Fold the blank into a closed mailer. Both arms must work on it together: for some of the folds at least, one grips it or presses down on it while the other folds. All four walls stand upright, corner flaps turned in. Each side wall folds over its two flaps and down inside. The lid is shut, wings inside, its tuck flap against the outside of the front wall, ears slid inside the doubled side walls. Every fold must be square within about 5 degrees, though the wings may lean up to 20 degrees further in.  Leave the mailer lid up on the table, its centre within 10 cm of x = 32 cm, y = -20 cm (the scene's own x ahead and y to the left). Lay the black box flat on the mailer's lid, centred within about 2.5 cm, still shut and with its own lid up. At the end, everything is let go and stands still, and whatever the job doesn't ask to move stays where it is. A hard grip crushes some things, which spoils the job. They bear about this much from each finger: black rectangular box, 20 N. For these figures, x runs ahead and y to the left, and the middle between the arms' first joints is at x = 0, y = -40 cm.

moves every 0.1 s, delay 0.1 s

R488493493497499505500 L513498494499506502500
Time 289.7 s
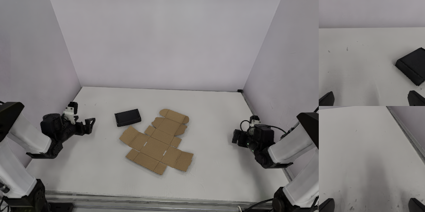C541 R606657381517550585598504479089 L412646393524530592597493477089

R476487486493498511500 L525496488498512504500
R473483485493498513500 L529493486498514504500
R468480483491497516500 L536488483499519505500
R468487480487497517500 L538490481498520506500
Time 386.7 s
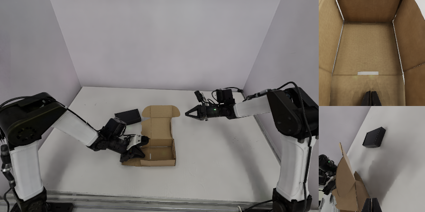C541 R533638395407532517536579550000 L484666353578563501503498400000

L498503501
L498503501
R485497499498500500500 L498503501
R473495497497500500500 L498503501
R471495497496500500500 L498503501
R474491490497501499500 L498503501
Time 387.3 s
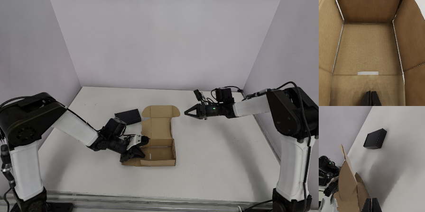C541 R529636395406532515535580549000 L484666353578563501503498400000

R482486486498502499500 L498503501
R486482485499503499500 L498503501
R486477483500503499500 L498503501
R486479484 L498503501
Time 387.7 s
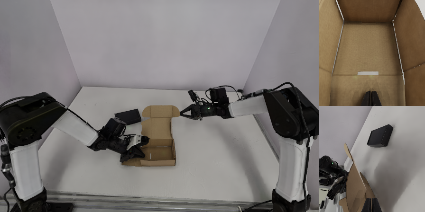C541 R524634392406533514535580548000 L484666353578563501503498400000

R487485487 L498503501
R490492490498503499500 L498503501
R492495491498504499500 L498503501
R493495492499503499500 L498503501
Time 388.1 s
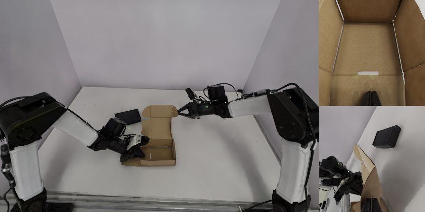C541 R521631390406533514535580548000 L484666353578563501503498400000

R495494493500503500500 L498503501
R497492494 L498503501
R498492495 L498503501
R498492495 L498503501
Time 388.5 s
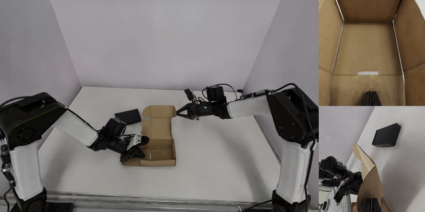C541 R520632390407533514536581547000 L484666353578563501503498400000

R498491495 L498503501
R498491496 L498503501
R498493498 L498503501
R499497500 L498503501
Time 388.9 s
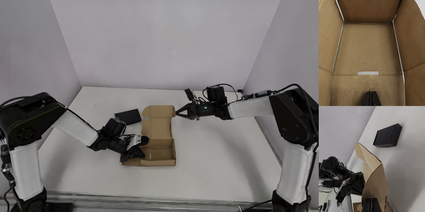C541 R520629388407532516536580548000 L484666353578563501503498400000

L498503501
R500504500 L498503501
R500503500 L498503501
R500502500 L498503501
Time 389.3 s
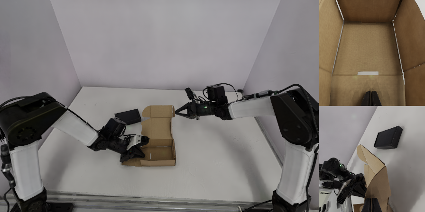C541 R520629389407532517536580548000 L484666353578563501503498400000

R500502500 L498503501
R500502500 L498503501
R500502500 L498503501
R500502500 L498503501
R500502500 L498503501
R500502500 L498503501
R500502500 L498503501
R500502500 L498503501
R500502500 L498503501
L498503501
L498503501
L498503501
L498503501
R514505497497500499500 L498503501
R529508494495500499500 L498503501
R539511491493499499500 L498503501
R534512481488500499500 L498503501
R521506471485499499500 L498503501
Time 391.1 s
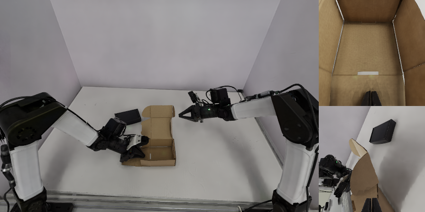C541 R528635388408536516539583539000 L484666353578563501503498400000

R506503460483498499500 L498503501
R501502457480498499500 L498503501
R500505455477499499530 L498503501
R501508455475499499530 L498503501
